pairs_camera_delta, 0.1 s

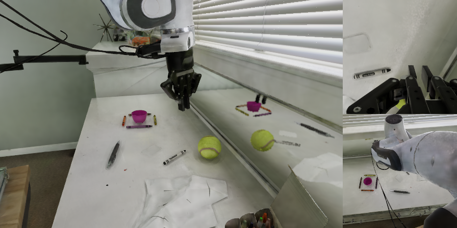R 37 -25 659, 10 90 43, 79 -33 51, 17. Camera 344, 0 -93 -37

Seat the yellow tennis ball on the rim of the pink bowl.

position x=+16 y=+7 z=-38 rotation rx=-2.1 ry=-4.3 rz=-4.9 grip=+1
